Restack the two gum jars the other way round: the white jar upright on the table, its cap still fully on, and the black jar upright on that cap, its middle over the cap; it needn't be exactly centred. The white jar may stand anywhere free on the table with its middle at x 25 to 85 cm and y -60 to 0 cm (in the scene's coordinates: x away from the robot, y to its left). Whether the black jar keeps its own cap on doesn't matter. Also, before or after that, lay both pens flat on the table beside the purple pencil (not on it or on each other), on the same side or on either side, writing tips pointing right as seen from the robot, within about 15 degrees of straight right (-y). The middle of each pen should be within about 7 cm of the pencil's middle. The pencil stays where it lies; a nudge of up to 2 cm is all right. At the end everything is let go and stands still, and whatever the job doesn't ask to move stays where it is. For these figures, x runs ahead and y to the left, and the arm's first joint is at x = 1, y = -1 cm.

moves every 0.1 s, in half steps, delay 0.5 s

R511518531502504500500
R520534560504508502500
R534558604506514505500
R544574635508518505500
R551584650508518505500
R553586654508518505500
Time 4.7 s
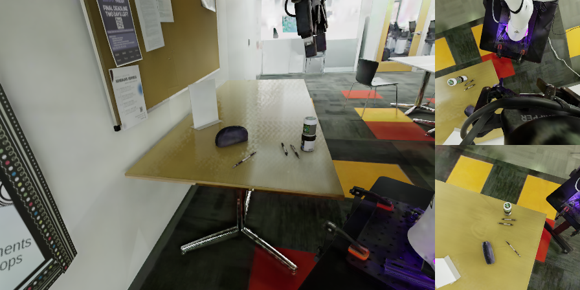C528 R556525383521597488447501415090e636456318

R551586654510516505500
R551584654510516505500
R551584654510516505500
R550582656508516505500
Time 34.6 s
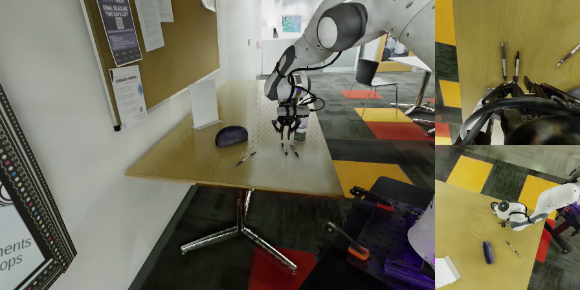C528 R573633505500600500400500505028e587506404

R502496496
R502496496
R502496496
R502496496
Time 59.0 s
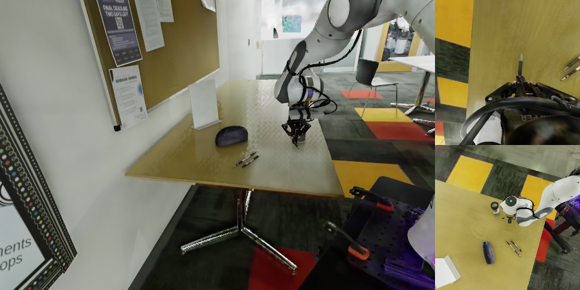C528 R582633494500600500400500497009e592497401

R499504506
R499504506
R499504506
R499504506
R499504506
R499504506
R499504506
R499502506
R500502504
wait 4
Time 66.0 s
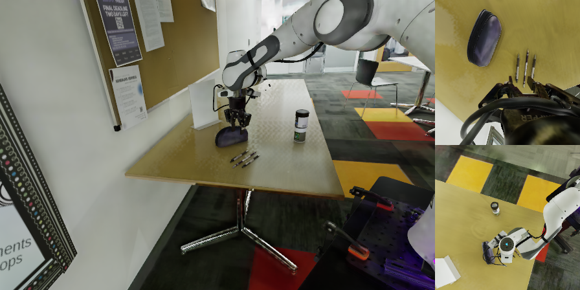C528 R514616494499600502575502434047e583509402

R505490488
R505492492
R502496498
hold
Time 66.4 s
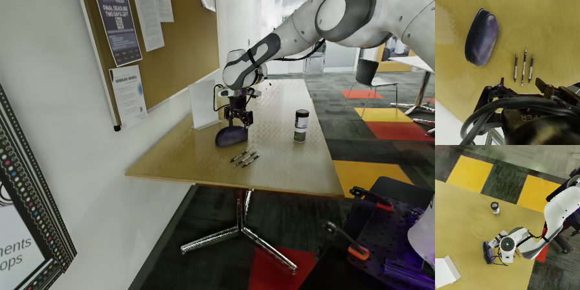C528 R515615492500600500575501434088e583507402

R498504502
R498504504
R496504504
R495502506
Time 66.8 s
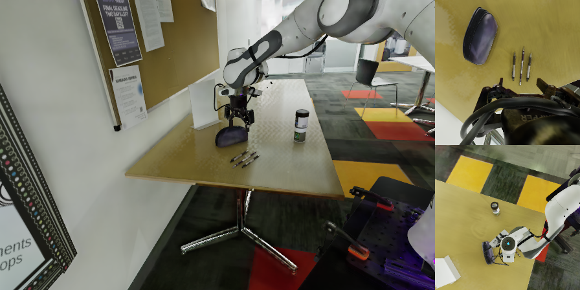C528 R516614490500600499575500434090e584505401

R495502506
R495502506
R495502506
R495502506
R495502506
R495502506
R497502506
R498502504
R498504504
R498504502
R498504502
R498504502
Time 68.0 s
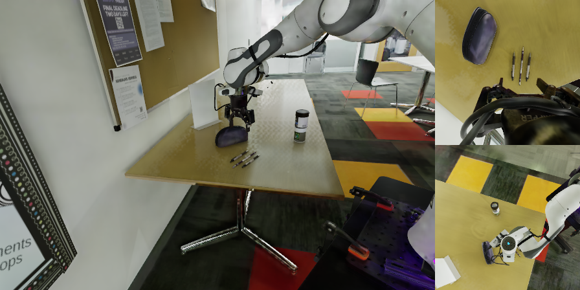C528 R516614490500600499575500434090e584504401

hold
hold
hold
hold
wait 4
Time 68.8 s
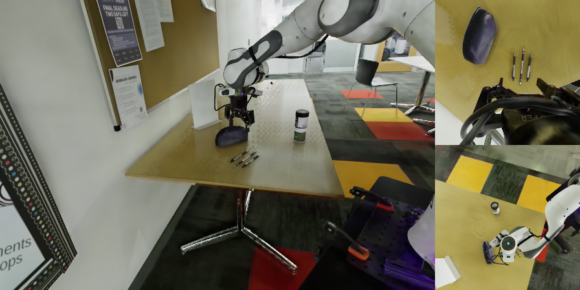C528 R516614490500600500575500434090e584505402

hold
hold
hold
hold
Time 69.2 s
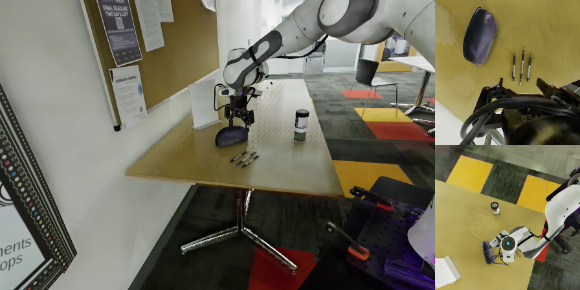C528 R516614490499600500575500434090e584505402

done
